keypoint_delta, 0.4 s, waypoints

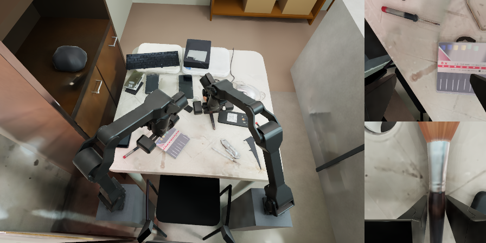R 144 852 542, -2 98 19, 99 -1 13, 18. L -96 729 339, -18 98 -1, 56 11 82, 86. Camera 866, 0 87 50, 100 0 0

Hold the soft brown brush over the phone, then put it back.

R500494499485500498515500502 L500500500503501504498500496
